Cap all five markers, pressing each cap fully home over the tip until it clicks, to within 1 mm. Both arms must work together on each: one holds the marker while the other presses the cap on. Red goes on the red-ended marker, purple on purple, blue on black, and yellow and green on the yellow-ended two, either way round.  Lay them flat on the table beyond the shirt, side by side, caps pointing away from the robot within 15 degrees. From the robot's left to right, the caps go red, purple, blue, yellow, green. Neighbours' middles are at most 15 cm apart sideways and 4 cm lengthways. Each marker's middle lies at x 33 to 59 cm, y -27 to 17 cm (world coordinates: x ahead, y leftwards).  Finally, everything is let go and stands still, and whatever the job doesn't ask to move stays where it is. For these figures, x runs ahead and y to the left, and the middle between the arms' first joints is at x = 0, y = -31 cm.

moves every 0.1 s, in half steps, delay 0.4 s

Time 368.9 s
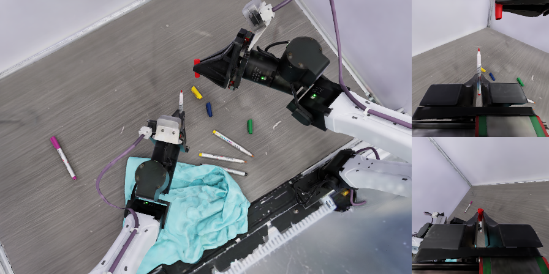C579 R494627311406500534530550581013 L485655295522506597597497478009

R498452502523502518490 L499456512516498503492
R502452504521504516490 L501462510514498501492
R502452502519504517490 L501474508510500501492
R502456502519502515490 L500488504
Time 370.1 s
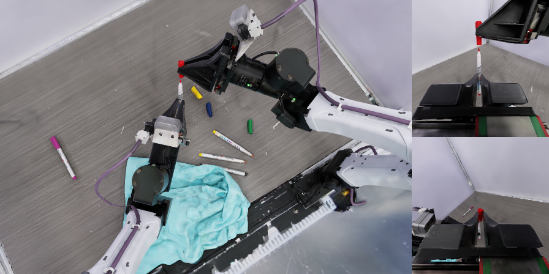C579 R487624309405486528521536591013 L486645298522491597598500478009

L498506500
L498506500
L500506500
L498506500
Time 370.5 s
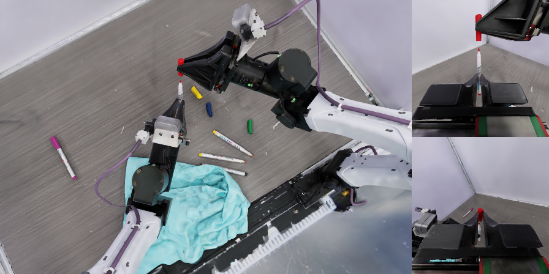C579 R487622309405483528521534592013 L486645298522491597598500478009

R500500496 L498506500
R498502494 L498506500
R495508490 L500506498
R495512492 L502506498
R500516496 L502504498
R502516500 L500504498
R502516502 L498504498
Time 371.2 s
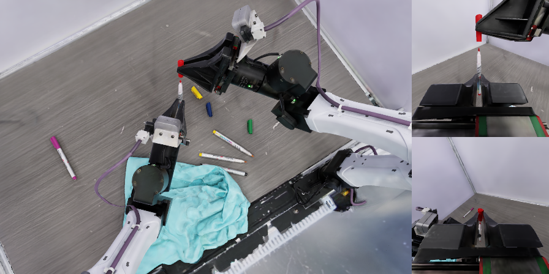C579 R487622308405483527520534592013 L486645298522491597598500478009

R502518502
R500518502
R498520502
R496518502
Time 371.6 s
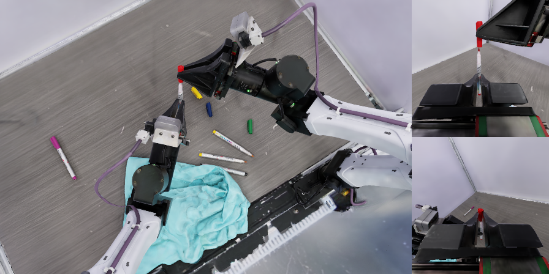C579 R487624307405484527520535592013 L486646298522491597598500478009

R494518504
R494518506
R494518506
R494518506
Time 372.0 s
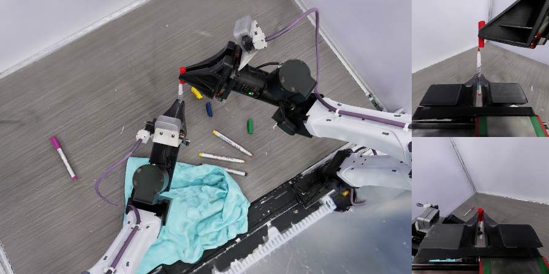C579 R488625306405482527520534592013 L486646298522492597598500478009

R494518506
R496516504
R498514500 L502496500
R498508498 L502494500
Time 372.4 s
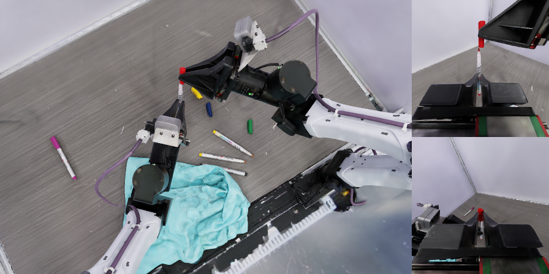C579 R488625306406482527520534592013 L486646298522492597598500478009

R500506498 L500494502
R500506498 L498494502
R500506498 L498494502
R500506500 L500494502
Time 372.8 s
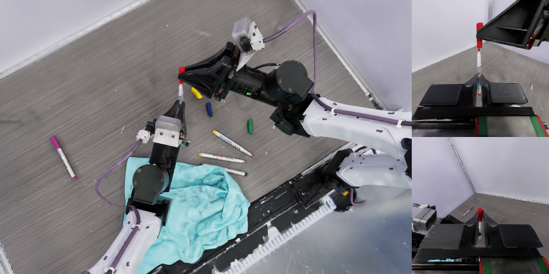C579 R488626307406482528521534592013 L486647298522493597597500478009

R500504500 L500494502
L500494502
L498494502
R500496500 L498496502
R500494502
R500494502
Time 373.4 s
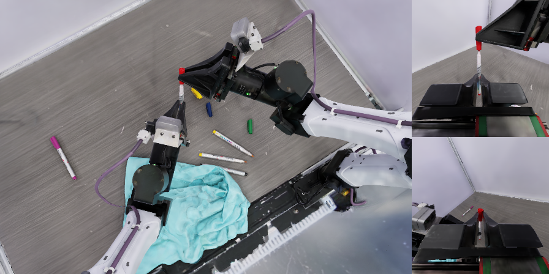C579 R487627307405484528521535591013 L486647298523492597597500477009

R500502498
R498508496
R497522490
R495532486
R495530486
R497524490
R499546486495498492490 L500460502512500497492
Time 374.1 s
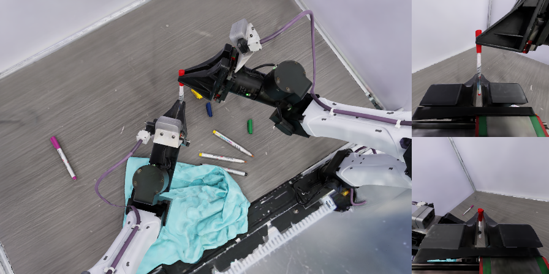C579 R487629306405485527520535591013 L486646298523492597597500477009

R498574480488494481490 L502416504528500494492
R502608470480490470490 L502374502541500489492
R505640459473488458490 L500334498555500486492
R510666449466484449490 L498298494567500483492
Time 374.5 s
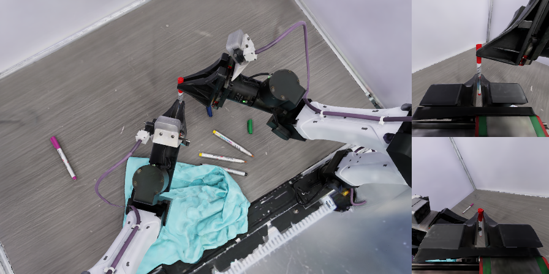C579 R486633304405485527520535591013 L486646298522492597598500478009

R513690441459480439490 L495262488581500480492
R513686441461480441490 L497264488581500480492
R512684443461480441490 L497264486579500480492
R507640457470484454490 L500318494561500483492
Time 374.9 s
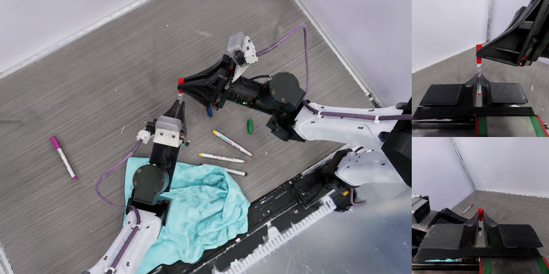C579 R487634304405484528521535591013 L486646298522492597598501478009

R500592474482490469490 L500372502543500489492
R499556484488494481490 L500418502527500492492
R498516494497498492490 L500464502512500495492
R500500500500500498490 L500480502506500498492
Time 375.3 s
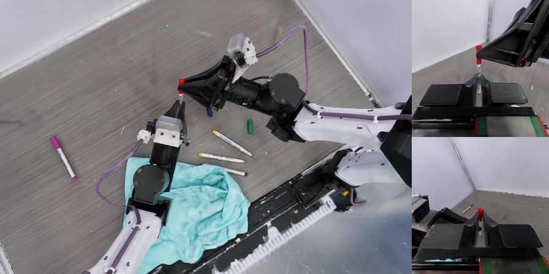C579 R487635304405484528521535591013 L486647298522493597598501478009

R500486504502502502490 L500496500500500498492
R500486504 L500496500
R500488502 L500496500
R500488502 L500494500
R500488500 L500494500
R500488500 L500494500
R500488500 L502494500
R500488500 L502494500
R498488500 L500494500
R498488500 L500494500
R498488502 L500494500
R498490500 L500496500
R498490500
R500490500
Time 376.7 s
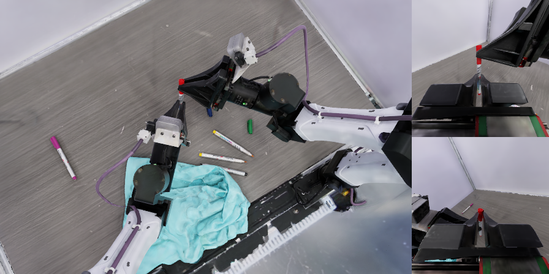C579 R487635304405485528521536591013 L486647298522493597597500478009

R500490500
R500492500
R500492500
R500492500
R500492500
R500492500
R500492500
R500492500
R500494500
R500494500
R500496500
R500496500
hold
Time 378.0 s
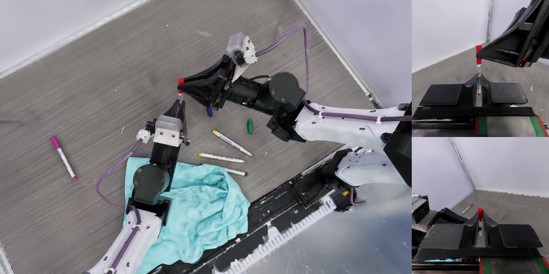C579 R487634304405484528521535591013 L486646298522492597598500478009

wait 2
R500498500500500500520
R500498500500500500520
R500498500500500500518
R500504500
R500510500
R500510500
R500510500
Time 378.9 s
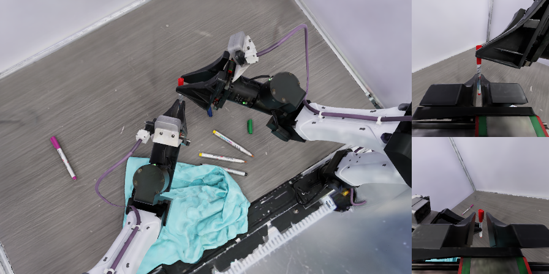C579 R486632304406483528521534592031 L486646298522492597598499478009

R512510497
R526510494
R542518493491500491500 L488506495496498504492
R556534492483502485500 L475512492490494505492
R546566498463506469500 L436524479479484508492
R534592503448510456500 L399536466465476511492
R521622506429516439500 L358556451449466512492
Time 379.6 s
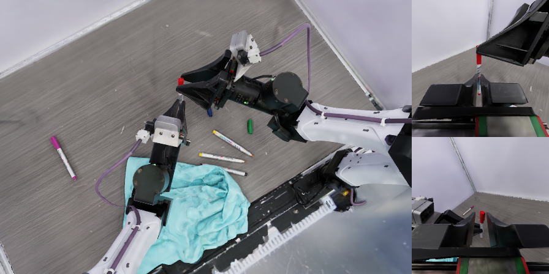C579 R487630303406480528520534592032 L486646298522492597598499478009

R517640513418522428500 L337574443437460513492
R519642517416530420500 L330596435427460510492
R525648512417534414500 L330616427418460506492
R532658503419536408500 L334620425414462503492
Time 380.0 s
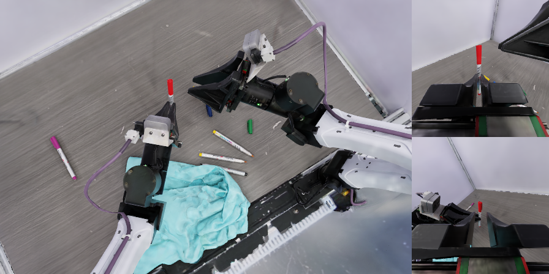C579 R493631302405491531525540588032 L478645296516498599599499484009

R538668499420536404500 L338606424417464496492
R548670496426538399500 L342592424421466492492
R554662492432540399500 L347588420423468486492
R557650489440538398500 L353596419422470478492
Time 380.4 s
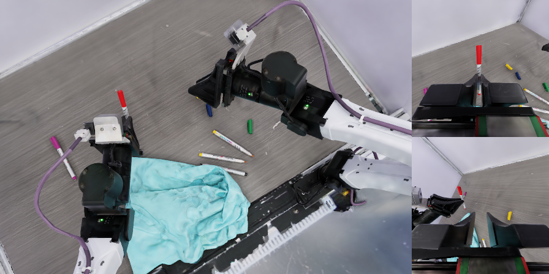C579 R493641306412529538548554569032 L451651288493525597600500508009

R563640485446538398500 L359610417419470470492
R567626485454534403500 L367612412423472464492
R571612482461532409500 L375606412427474460492
R569586479472524424500 L402598421439480461492
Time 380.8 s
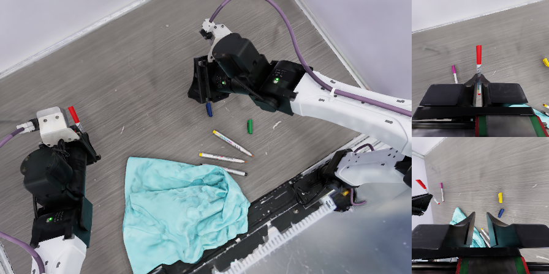C579 R493658308438571534577546544032 L422657280472552580595503531009

R565566479479520439500 L428592431449484464492
R558544477485514457500 L474590446461494469492
R549530482490510469500 L501586460472500476492
R541524487492508477500 L516576473482506481492
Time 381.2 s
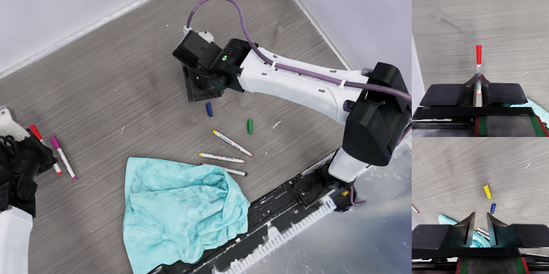C579 R495673309474594524595520526032 L396668271466577554587503549009

R533522489494506480500 L515568483489506487492
R531524490495506482500 L513560485491506489492
R529524490495506482500 L513560485493504490492
R525522492495504484500 L513552487493504490492
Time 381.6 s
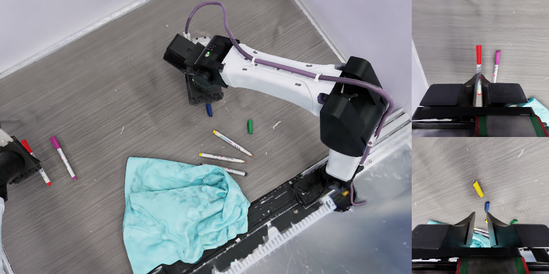C579 R498677308489597520597507521032 L387677265471588539583502556009

R517516493495504488500 L511546487493504492492
R510506495 L509540489493504492492
L509538489493504492492
R498496500 L511540487493504490492
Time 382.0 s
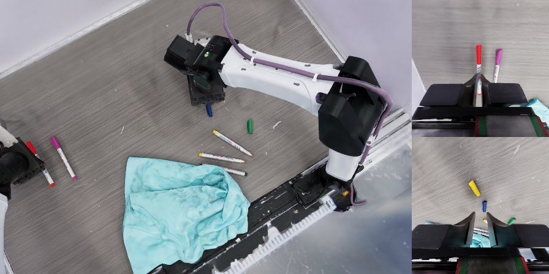C579 R501678307494598519598503520032 L388681265473589538583502555009

R496496502 L511540487493504490492
R494496502 L511536487493504490492
R496496502 L509526489496504494492
R496498500 L504508496
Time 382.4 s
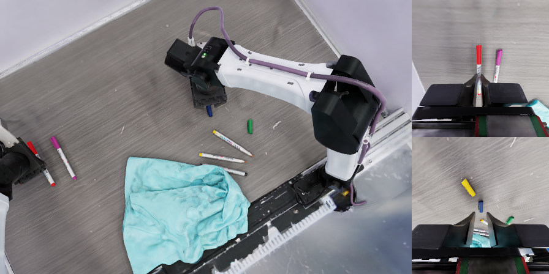C579 R503680307498599517598498518032 L387681265473588538584502555009

hold
L502498496
L502498496
L502498496
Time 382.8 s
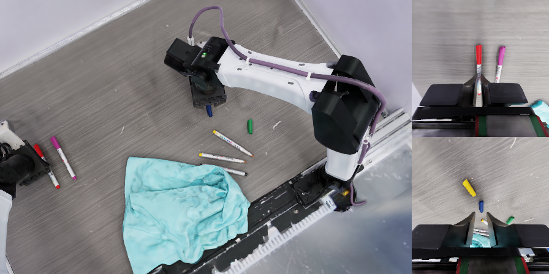C579 R502680307498598517598499518032 L389686264477590536584500554009

L502498496
L502498496
L502498496
L502498496
L502498496
L502498496
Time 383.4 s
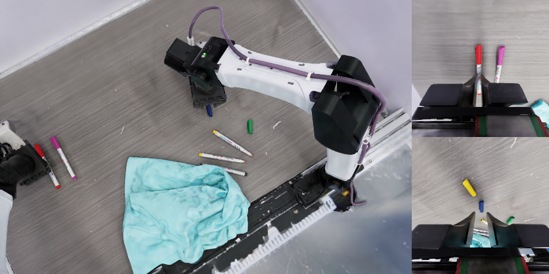C579 R502680307498598517598499518032 L389686264477590537585500553009

L500498496
L502498496
R500504500 L502498496498498498522
R502508500 L500498498498498500522
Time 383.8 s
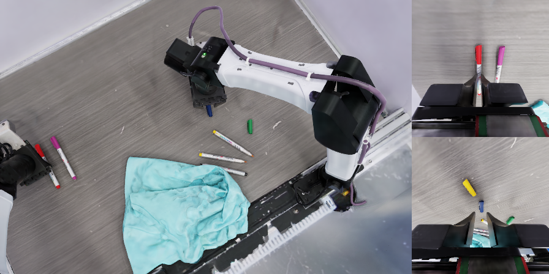C579 R502680307498598517598499518032 L389686264477590537585500553009

R502518500 L500486498498498500520
R502530500 L496472504
R504542500 L494438506
R504548500 L491406513
R502544502 L487374517506500506500
R502540502 L485356519509500507500
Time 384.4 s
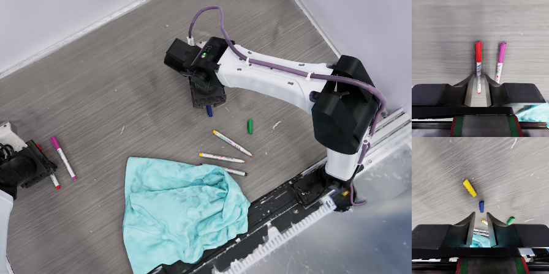C579 R502680307498598517598499518032 L390687262478591535585500553029

R504534500 L489378515507500508500
R506528500 L496410506
R506524500 L500450502
R506522500 L500470502
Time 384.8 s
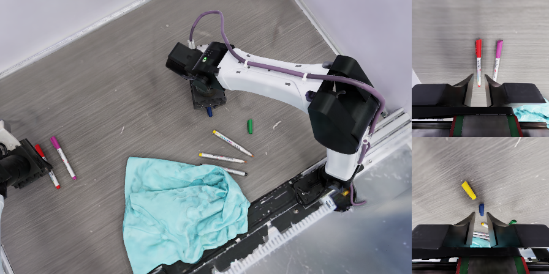C579 R502684307497598518598500518032 L390678262479592534585500553029

R508522497 L497474508
R508522497 L491472513506500506500
R508520497 L489470517506500506500
R506514500 L487470517509500507500
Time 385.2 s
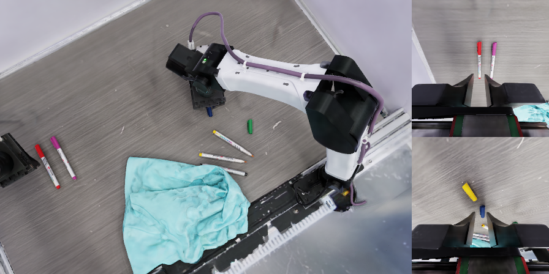C579 R502685307496598518598501518032 L390668262479592534585500553029

R504506500 L487472517509500507500
L493482511506498506500
L495488508
L495490508
